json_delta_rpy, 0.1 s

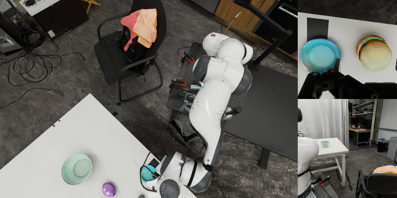R 742 -23 90, 2 6 -100, 18 98 6, 88. Camera 679 -147 1062, -32 -14 -94, -42 91 0

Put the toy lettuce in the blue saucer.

{"arm": {"position": {"x": 0.6, "y": 3.7, "z": 0.1}, "rotation": {"roll": -0.4, "pitch": 0.0, "yaw": 0.1}}}
